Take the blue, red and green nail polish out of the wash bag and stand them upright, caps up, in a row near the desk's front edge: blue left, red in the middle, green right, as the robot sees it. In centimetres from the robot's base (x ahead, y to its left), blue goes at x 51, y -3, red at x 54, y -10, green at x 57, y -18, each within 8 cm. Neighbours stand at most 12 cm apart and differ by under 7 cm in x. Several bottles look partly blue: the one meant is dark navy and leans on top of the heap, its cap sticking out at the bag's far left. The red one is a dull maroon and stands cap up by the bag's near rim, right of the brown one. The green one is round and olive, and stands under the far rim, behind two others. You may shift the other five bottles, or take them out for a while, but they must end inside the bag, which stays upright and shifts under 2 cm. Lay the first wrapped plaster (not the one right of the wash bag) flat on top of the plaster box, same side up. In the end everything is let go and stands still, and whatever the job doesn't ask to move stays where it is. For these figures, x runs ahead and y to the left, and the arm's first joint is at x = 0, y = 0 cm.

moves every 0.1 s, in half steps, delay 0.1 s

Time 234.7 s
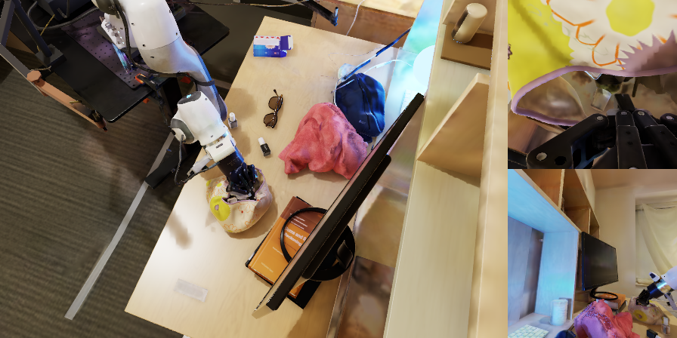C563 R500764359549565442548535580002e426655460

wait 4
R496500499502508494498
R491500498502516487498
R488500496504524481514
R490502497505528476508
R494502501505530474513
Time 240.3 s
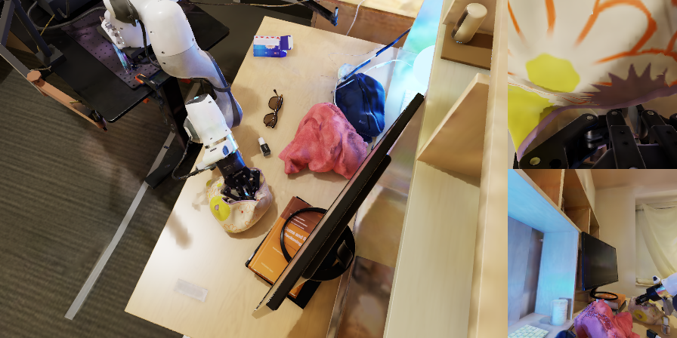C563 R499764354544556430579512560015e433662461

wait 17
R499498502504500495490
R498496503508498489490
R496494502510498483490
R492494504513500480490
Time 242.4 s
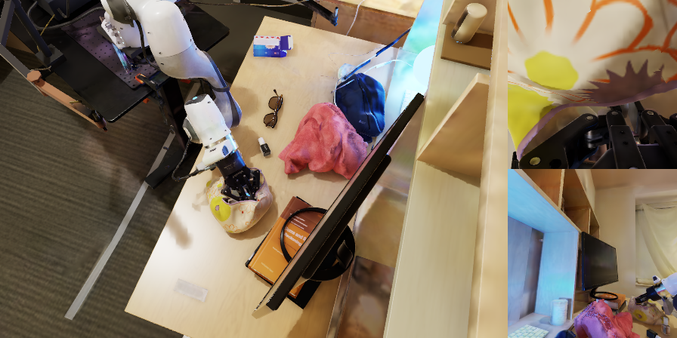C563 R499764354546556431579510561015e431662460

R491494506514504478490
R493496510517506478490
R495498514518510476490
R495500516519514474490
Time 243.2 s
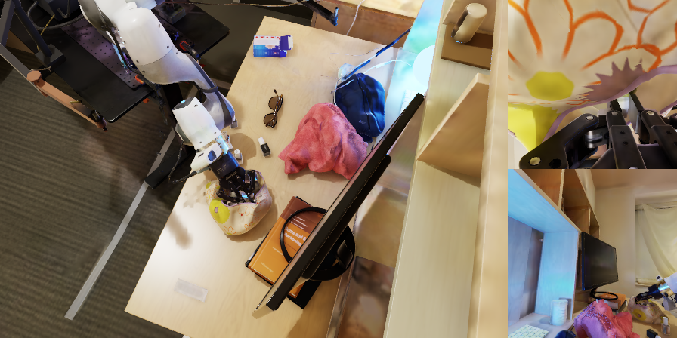C563 R497762353552555435583485554015e420661455

R495500516505508494490
R493502512502506497490
R493502512
R493504512
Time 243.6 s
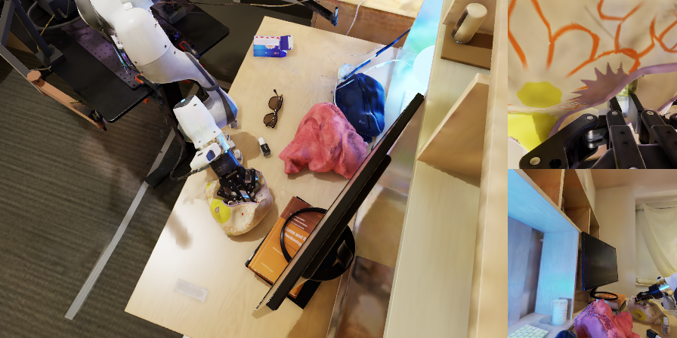C563 R498761354552555435584481551015e418661454

R494502511
R496502509
R495502506
R496502505
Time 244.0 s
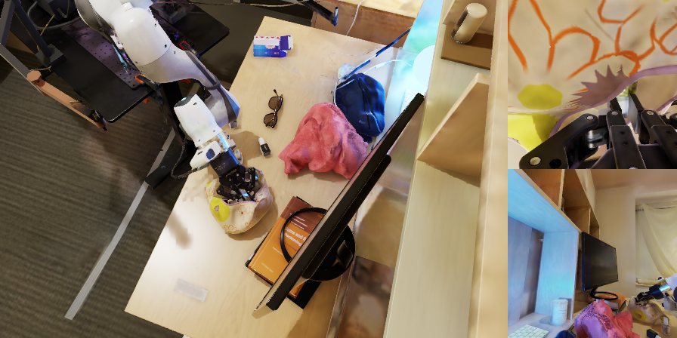C563 R497761355552554434584480550015e417661454

hold
Re508496503
Re509498504
Re509498504
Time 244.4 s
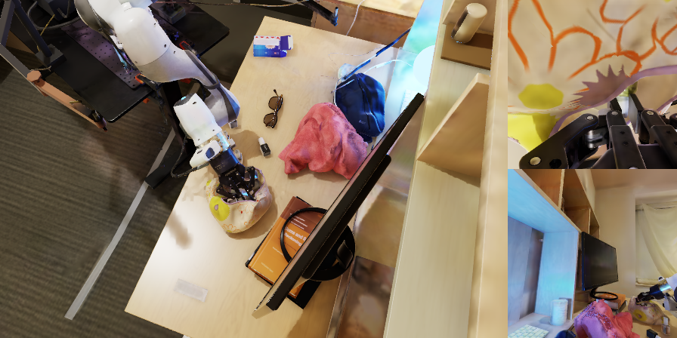C563 R497761356552554434584480550015e417661454

Re509498504
R497500500504508495490
R495498504507518490490
R494496505515524486490
R496496505513520490490
R501496506508512493490e525486514
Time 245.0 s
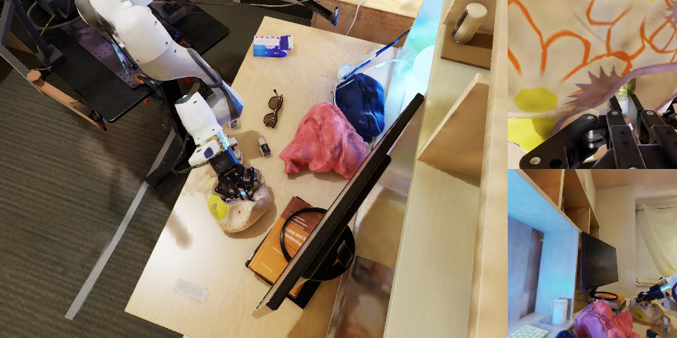C563 R496761356548556433587475542015e418660455

R505498504504506495490
R504496501504504495490
R506496499502504497490
R506496499
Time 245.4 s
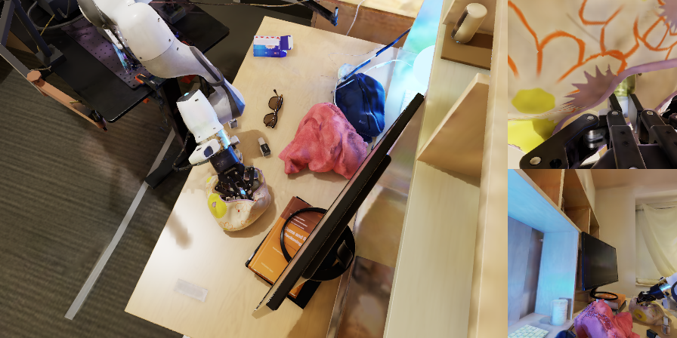C563 R495761356547557432588474539015e419659456

R506496499
R506496499
R506496499
R504498498
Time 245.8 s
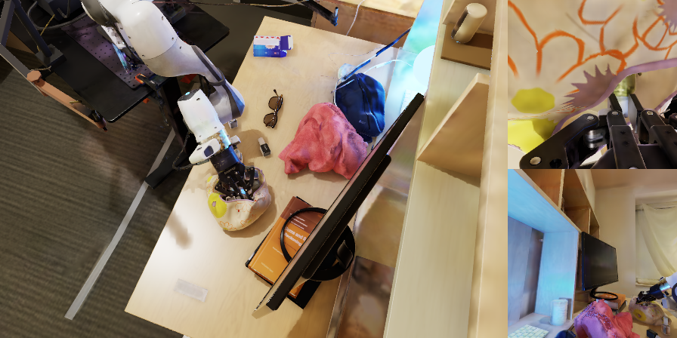C563 R495761356547557432588473538015e421658456

R504498498
hold
hold
hold
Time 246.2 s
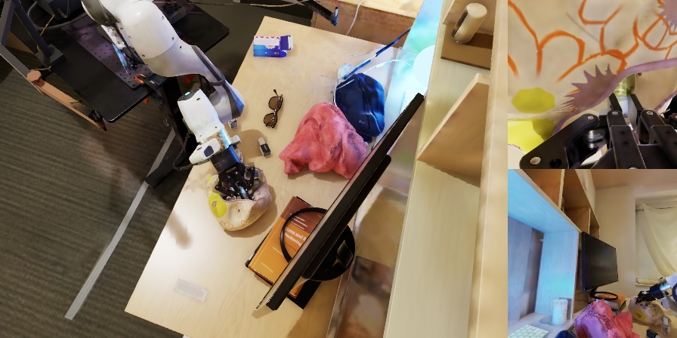C563 R496761356547556432588472538015e421658456

R504504498495492506490
R505508496492484514490
R505510494488480519490
R503508490486478519490
R503508490484478521490
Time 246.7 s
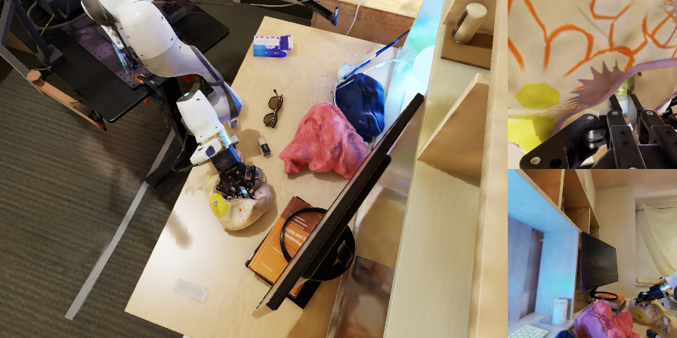C563 R497762357549557434587477544014e421658456

R504510488484480521490
R504510491484480521490
R506512489483480520490
R506512492483480520490
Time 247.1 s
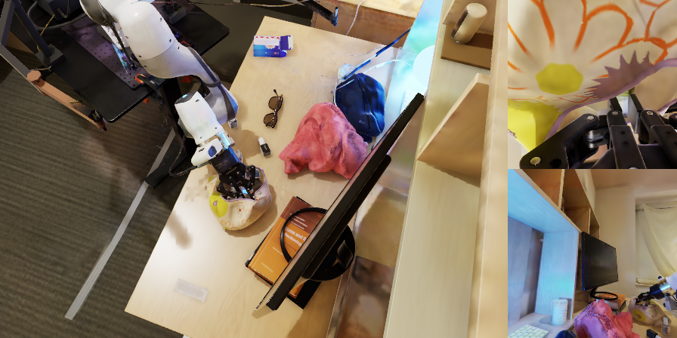C563 R497762357550557435584486553014e421658456

R506512492483480520490
R508512493483480520490
R509512494483480522490
R508512493487484518490
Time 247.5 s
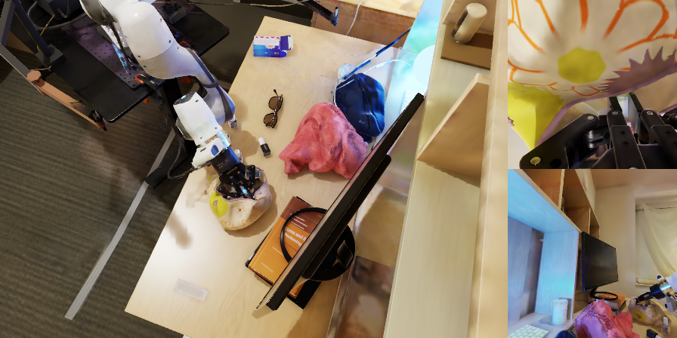C563 R497762357551557436580496561014e421658456

R508510493490490513490
R506510492494494508490
R505508494494494505490
R503508492494496505490
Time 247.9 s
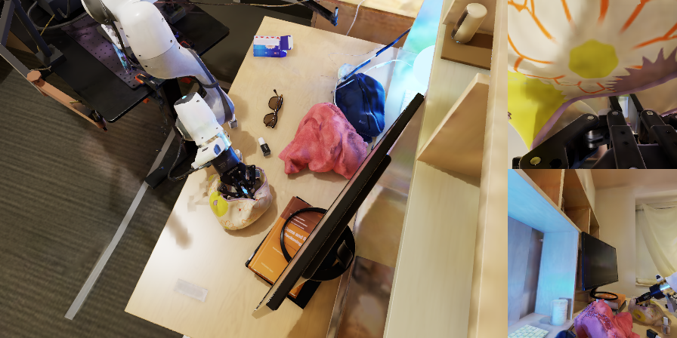C563 R498762357551557436577501563014e422658457

R503508492494496505490
R503508492495496504490
R503510492
R502508494
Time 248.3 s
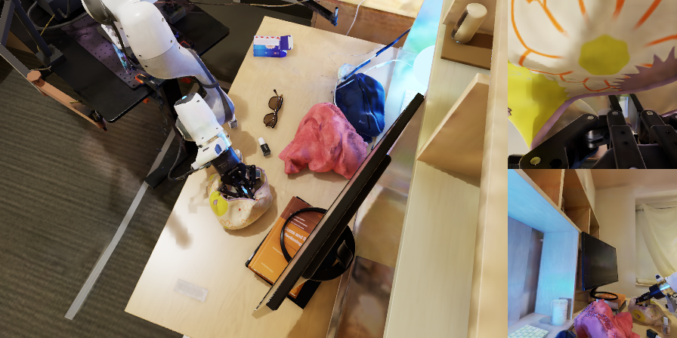C563 R498762357552557436576504565014e422659457

R501508496
R501506498
R500506500
hold
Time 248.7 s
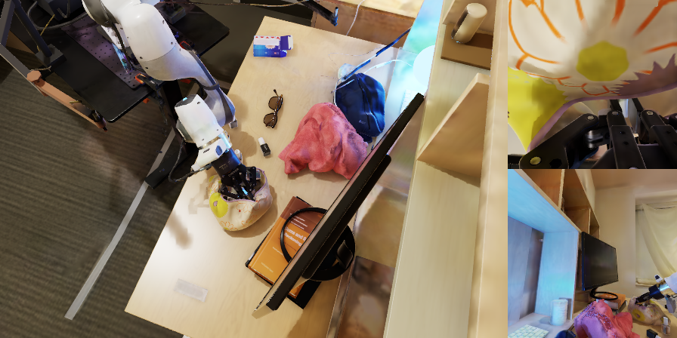C563 R498763356552557436575505565015e422660456

hold
hold
R502496501
R500494503
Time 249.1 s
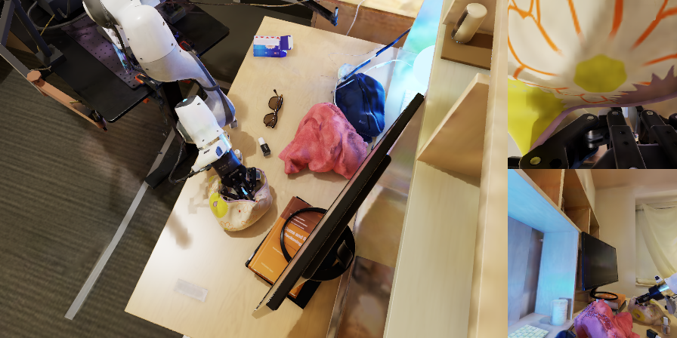C563 R498764356552557436576505565015e422661456

R499496502
R499496502
R497496500
R497496500
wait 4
R498502503
R498502503
R498504503
R498504503
R498506503
R498506503
R498506503
R498508503
R499508504
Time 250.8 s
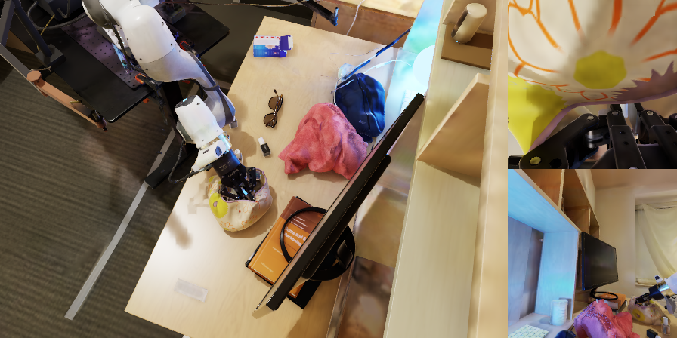C563 R498763356552557436576505565015e422661456

R500506503
R500506503
hold
hold
hold
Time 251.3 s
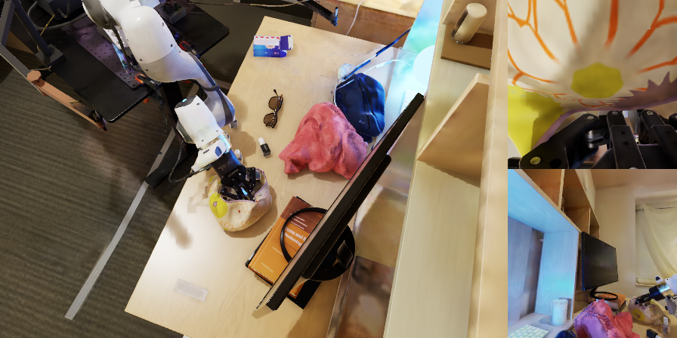C563 R498764356552557436576504565015e422661456

hold
R500500500500500500514
R500500500500500500508
R500500500500500500508
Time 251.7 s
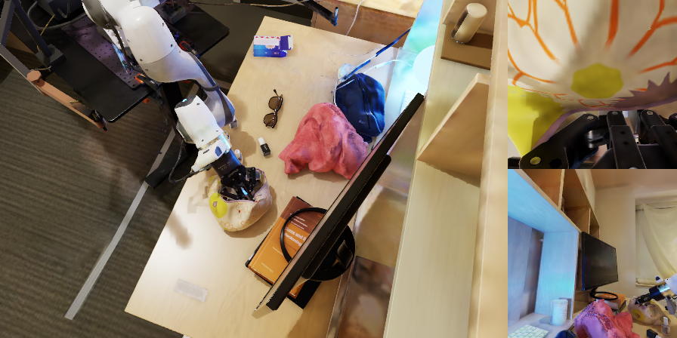C563 R498764356552557436576504565019e422661456

hold
hold
hold
hold
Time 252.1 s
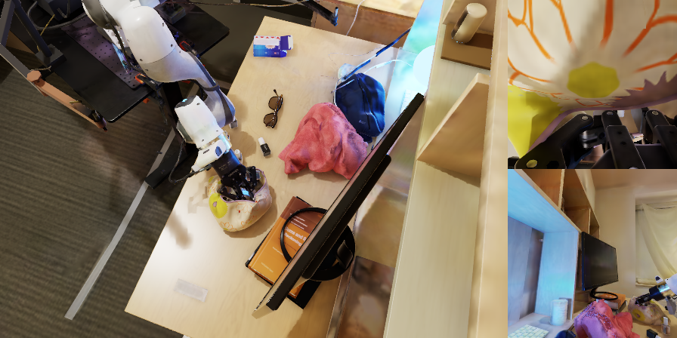C563 R498764356552557436576504565022e422661456

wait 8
R494500505501502508500
R490500510502504514500
R488498513502504517500
R485496516505506524500
R483494520509506529500
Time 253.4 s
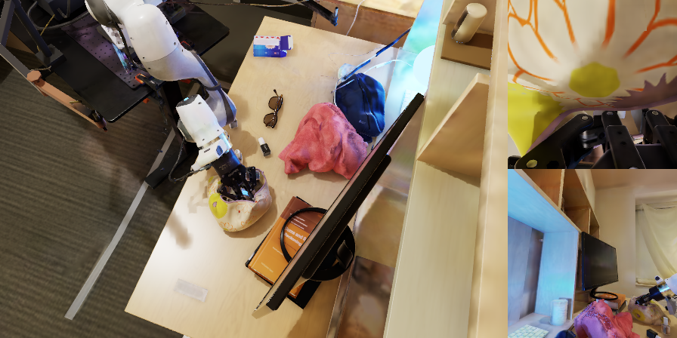C563 R497764356549558435576508565022e424660457

R483494520512508531500
R486490519513508532500
R491486516515508531500
R496482509515506531500
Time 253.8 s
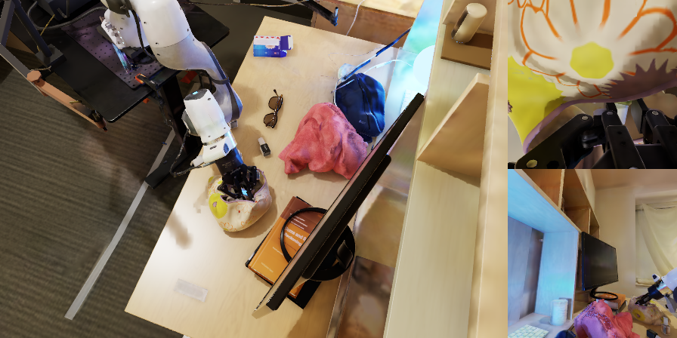C563 R496765357539566436576516563022e431655463

R497482508512506521500
R496484505508504513500
R496488505505504506500
R492494504504504505500
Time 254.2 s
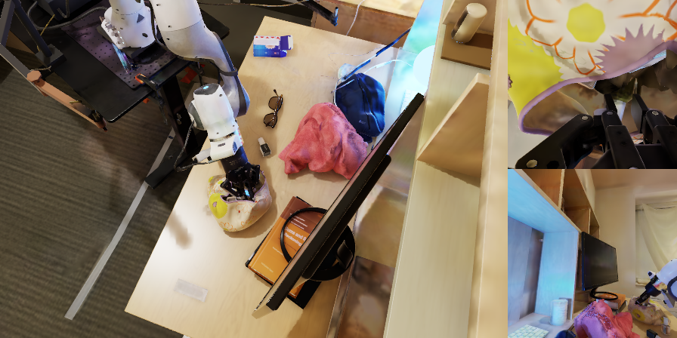C563 R496764358532572438575521563022e437651468

R493494502
R496494505
R502492507
R502492507
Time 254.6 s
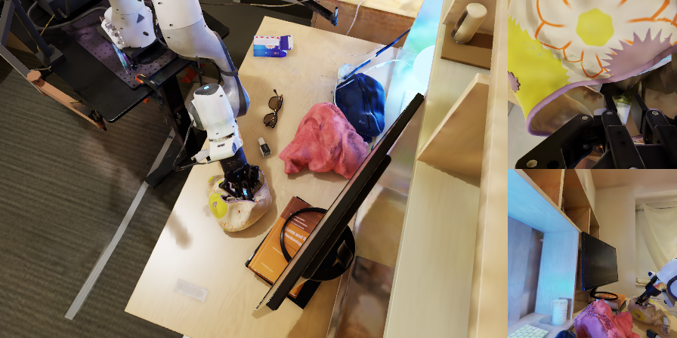C563 R495764358530573438575522562022e438651469

R501492506
R498496503
R494500501
R496502499
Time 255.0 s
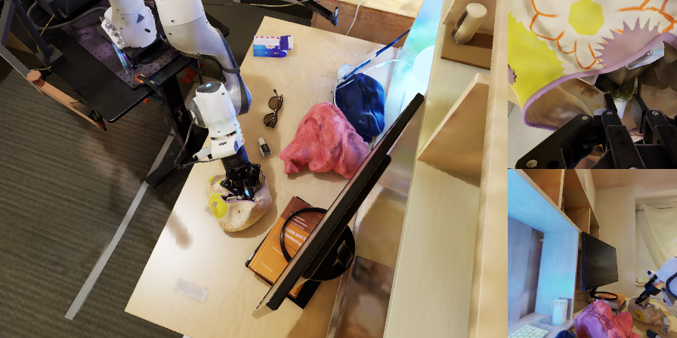C563 R496763358529573439576522562022e439650470

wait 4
R504502495
R505504494503500500500
R507506490
R510504487506500499500
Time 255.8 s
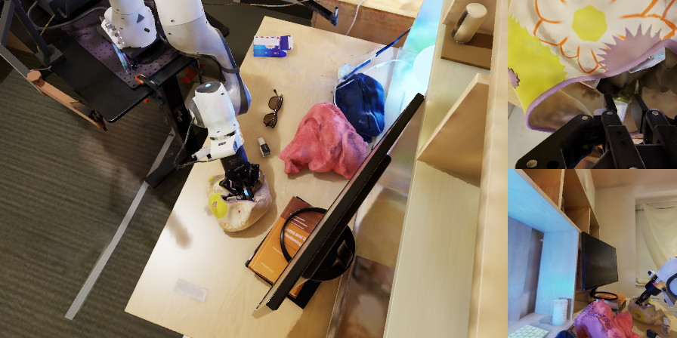C563 R495763359528574439576522562022e438649470

R512502484
R512500481
R510500483
R508502486
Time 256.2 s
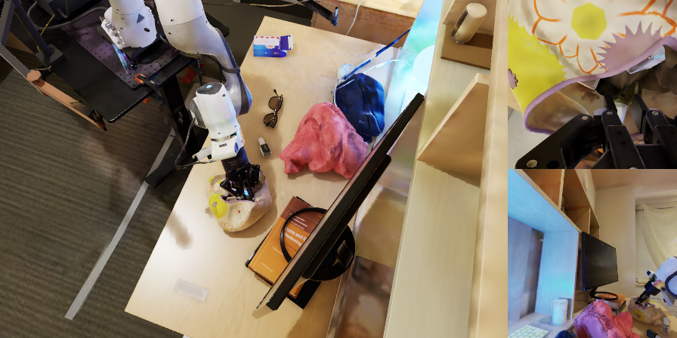C563 R495764358528575441575521562022e438649470

R510502487
R508502489
R508502489
R507504490
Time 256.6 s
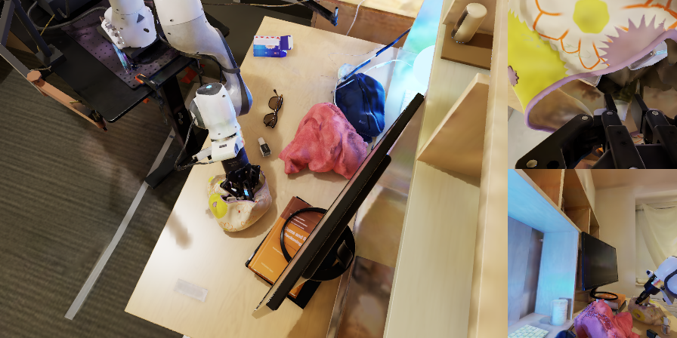C563 R496763358528576441576520562022e438650470

R505506494
R505508496
R504508498
R503504500
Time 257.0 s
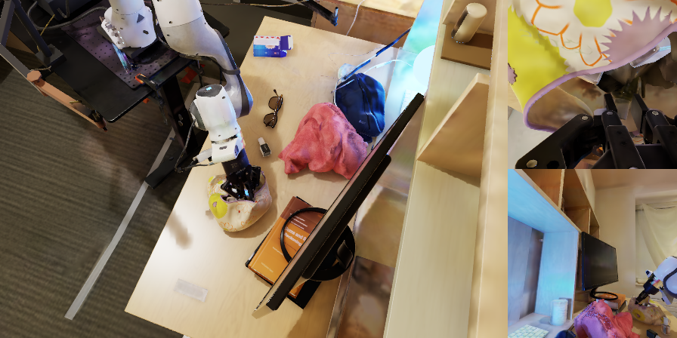C563 R496764357529575441576520562022e437650469

hold
hold
R500496500
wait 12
R498500499
R499504494
R499504494
R501504496
R501504496
R501504496
R501504496
R501504496
R501504496
R501504496
R501504496
R501504496
R500504497
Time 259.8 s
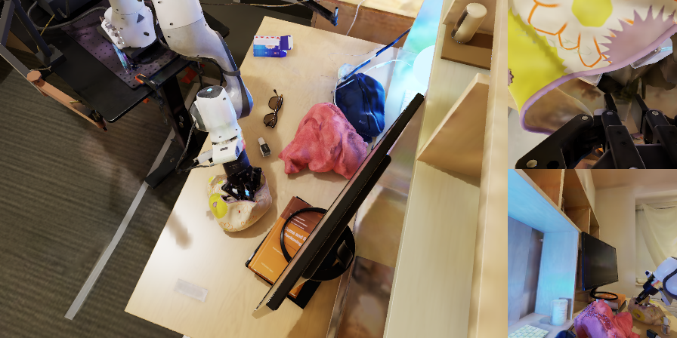C563 R497764356529575441576520562022e438651469

hold
hold
hold
hold
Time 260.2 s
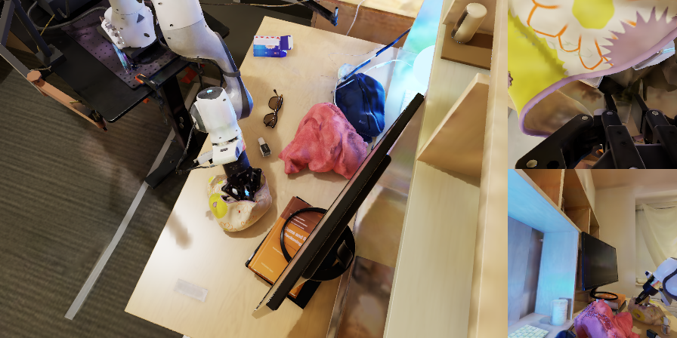C563 R497765356529575441576520562022e438652468

hold
R502500501
R503502500
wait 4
R502502501502500501487
R502502501502500501487
R502502501502500501490
hold
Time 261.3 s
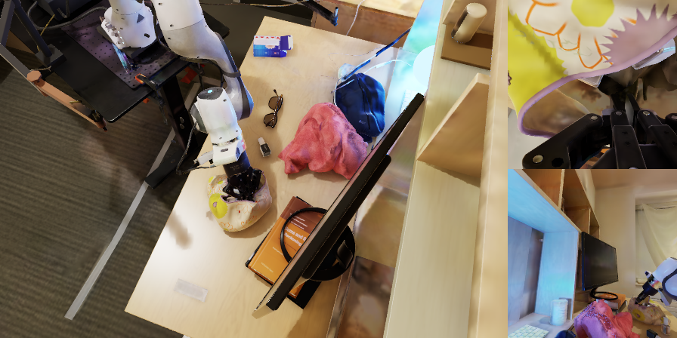C563 R497765356529575441576520562009e438652468

hold
hold
hold
hold
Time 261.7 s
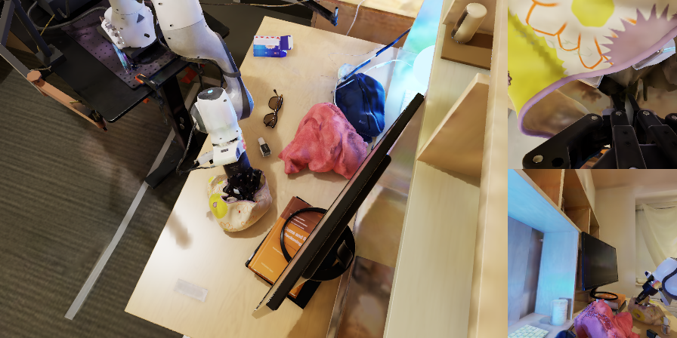C563 R497765356529576441576520562009e438652468

hold
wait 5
R500500500500500500513
R500500500500500500513
R498500499500502500510
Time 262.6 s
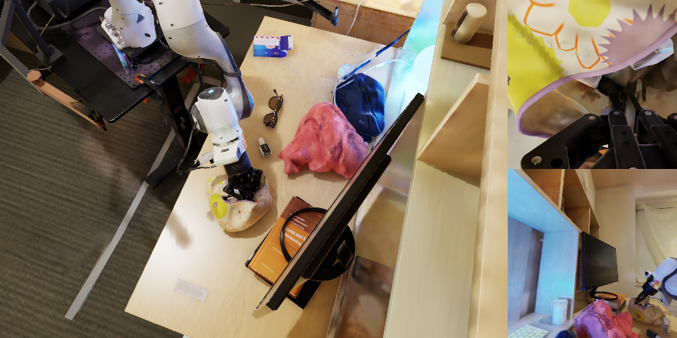C563 R497765356529576441575520562017e438652469

hold
hold
hold
hold
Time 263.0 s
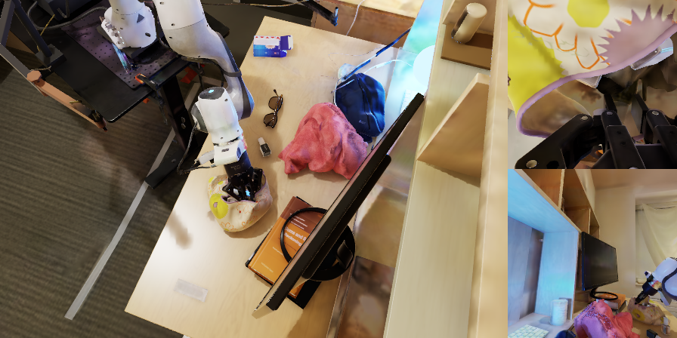C563 R497765356528576441576520562023e438652469

hold
hold
hold
hold
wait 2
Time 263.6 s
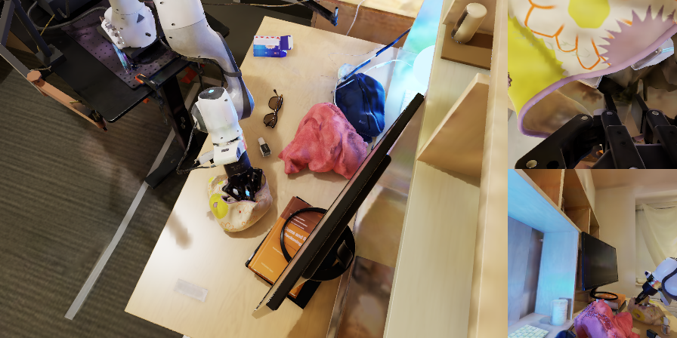C563 R497765356528576441576520562023e438652469

hold
R498496503493500490500
R495492506486500482500
R492492507483500472500
R492494511484500468500
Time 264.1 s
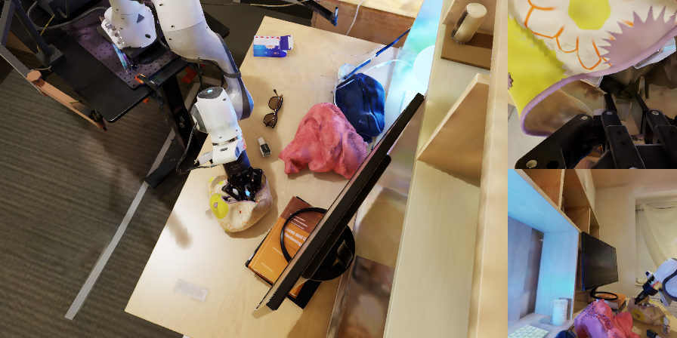C563 R497764355531572438577519561023e437653468

R494494508488498466500
R498490506492496467500
R503490502496494472500
R509490502501492476500
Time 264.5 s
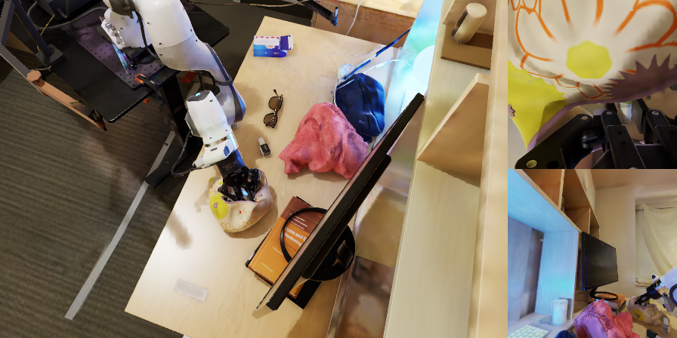C563 R496765355540564434579512560023e431657462

R510490503500494483500
R510490503501496488500
R509492504499498492500
R511492506499498492500
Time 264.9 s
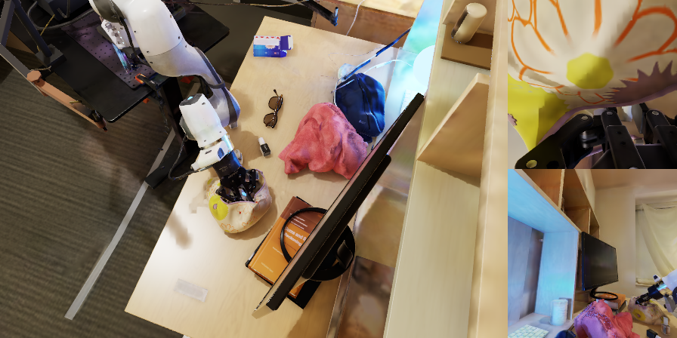C563 R496765355545562435579507561023e425658458

R511492506499498492500
R511492506498496493500
R509492504499496494500
R505492504
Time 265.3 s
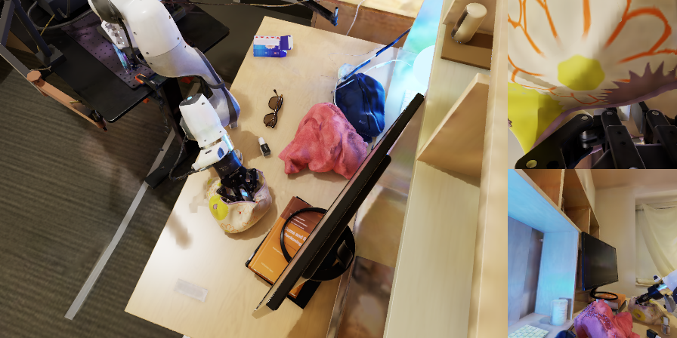C563 R497765355546561436579505561023e425659458

R502494501
R503494500
R502496501
hold
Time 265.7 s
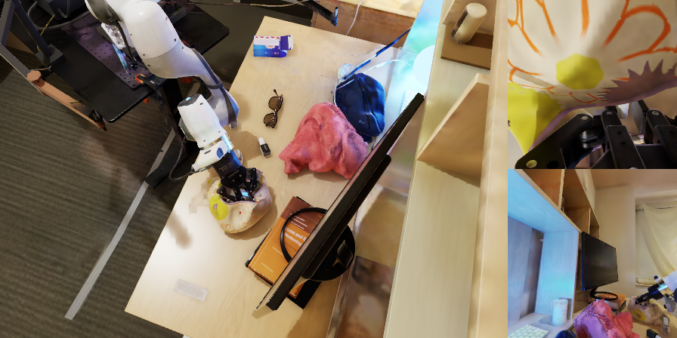C563 R497764355548560436578504562023e423659457

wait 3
R502500497498498503500
R505502494
R506502492496496505500
R508506489496496505500
R507508490496496505500
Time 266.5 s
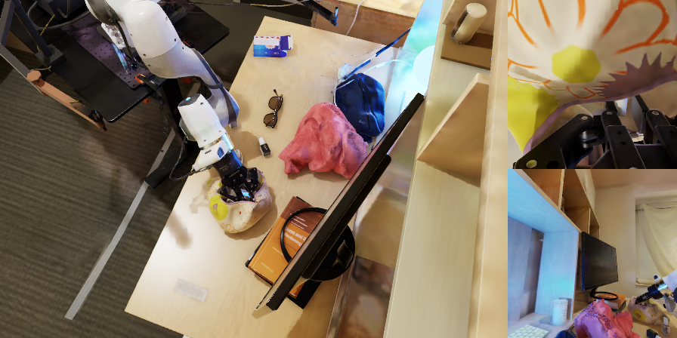C563 R498764355548560436578504562023e423659457

R504508491
R503506492
R502506494
R502504494
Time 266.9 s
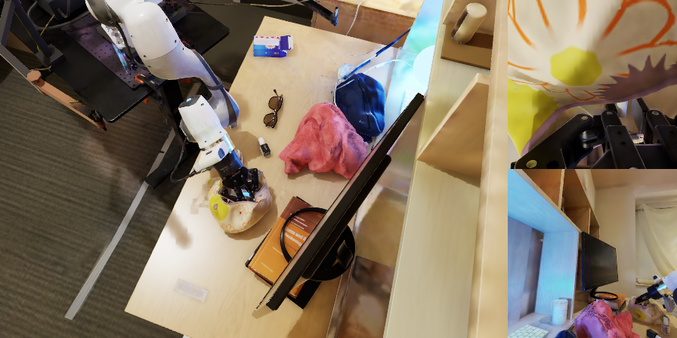C563 R498764355548560436578504563023e424660457

R502504494
R502504494
R501504496
R500504497
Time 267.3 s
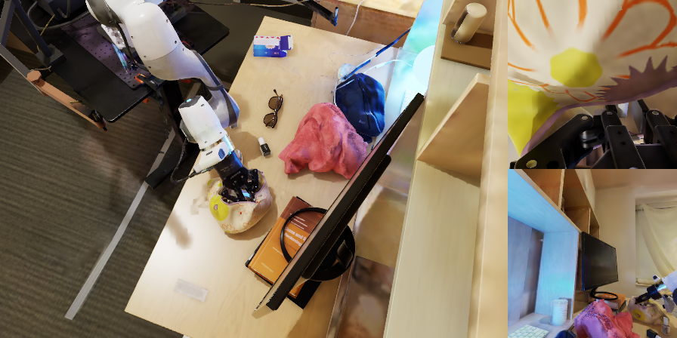C563 R499764354548559436577505563023e424660457

R501502498
hold
hold
hold
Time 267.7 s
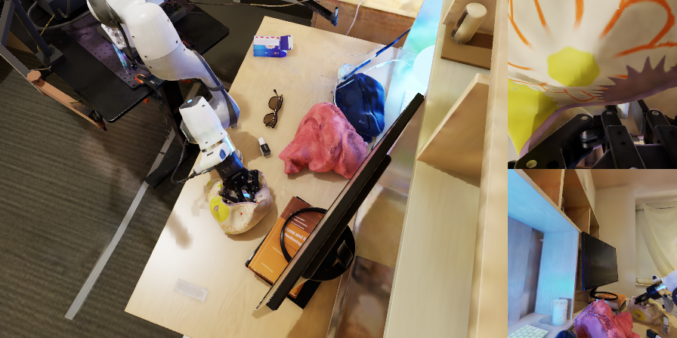C563 R499764354548560436577507564023e424661457

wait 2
R500502500
R502504497498498503500
R502504497
R502504497
R500502497
hold
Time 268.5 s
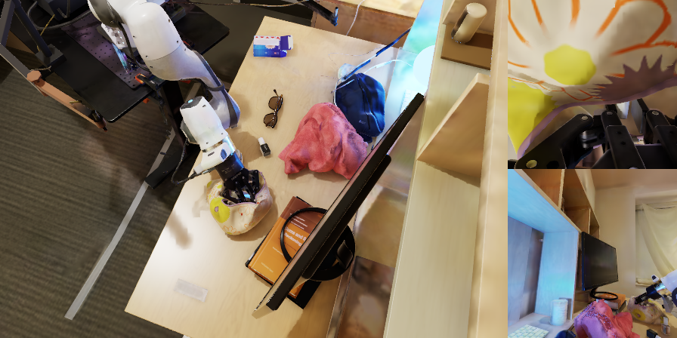C563 R499764353548560436576508565023e425661457

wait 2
R501504498504500498500
R501506498505498496500
R501506498505498496500
R500506500505498496500
R499506502505498496500
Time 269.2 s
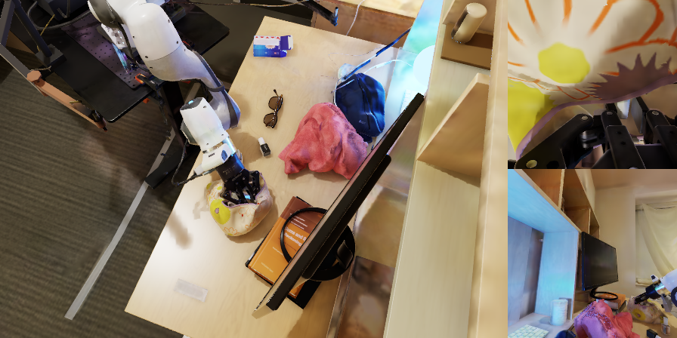C563 R499764353548560436575509565023e424661457

R499506504505500496500
R499506504504500495500
R499506504
R499506504
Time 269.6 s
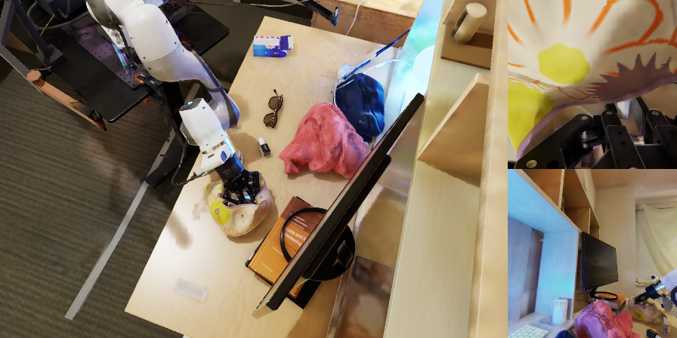C563 R499764353549560437575508565023e423661456

R499506504
R499506504
R499506504
R499506504
